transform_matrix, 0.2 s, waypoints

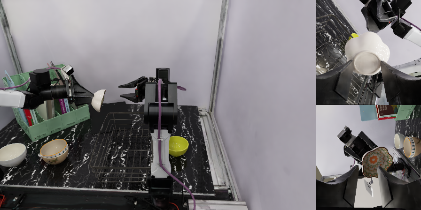R 352 -130 303, 33 94 -10, -11 -7 -99, 38. L 306 0 294, 39 -92 -5, -58 -29 76, 54. Camera -547 -319 732, 87 4 -48, 4 -100 0
right matrix: 0.936 -0.112 0.333 0.352 -0.341 -0.065 0.938 -0.130 -0.083 -0.992 -0.099 0.303; gripper: 0.038
left matrix: 0.718 -0.579 0.388 0.306 0.264 -0.289 -0.920 0.000 0.644 0.763 -0.055 0.294; gripper: 0.054

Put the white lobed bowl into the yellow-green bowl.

right matrix: 0.944 -0.110 0.310 0.332 -0.315 -0.024 0.949 -0.126 -0.096 -0.994 -0.058 0.309; gripper: 0.039
left matrix: 0.720 -0.571 0.395 0.308 0.266 -0.299 -0.917 0.001 0.641 0.765 -0.064 0.292; gripper: 0.012
